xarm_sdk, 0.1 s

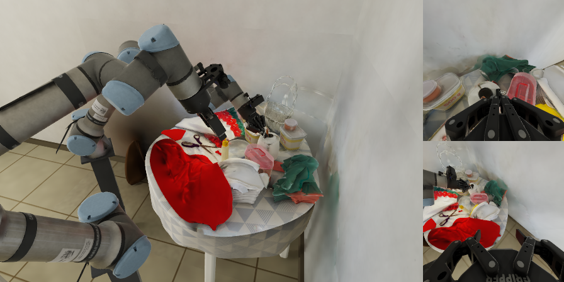R 370 -358 410, 47 2 -88, 3 -100 -1, 87. L 726 -149 156, 31 -69 -65, -91 -42 1, 2. Camera 95 -903 820, 35 73 -59, 90 -43 0
right.set_servo_cartesian([370.3, -358.4, 410.4, -179.6, -27.8, 1.2])
right.set_gripper_position(847)
left.set_servo_cartesian([726.3, -149.2, 155.8, 179.5, -49.6, -65.0])
left.set_gripper_position(15)

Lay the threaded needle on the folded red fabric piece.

left.set_servo_cartesian([726.2, -149.3, 162.3, 179.5, -49.6, -65.1])
left.set_gripper_position(1)
